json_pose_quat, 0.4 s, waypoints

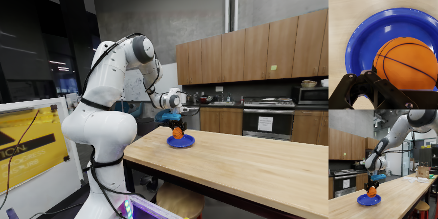R 600 -12 85, 1 -1 -100, 16 99 -1, 76. Camera -245 -382 477, 85 48 -21, 47 -88 -9
{"arm": {"position": [0.600, -0.012, 0.085], "rotation": [0.007, 0.081, 0.997, -0.005], "gripper": 0.076}}

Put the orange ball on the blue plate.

{"arm": {"position": [0.616, -0.008, 0.073], "rotation": [-0.001, 0.071, 0.997, 0.000], "gripper": 0.036}}
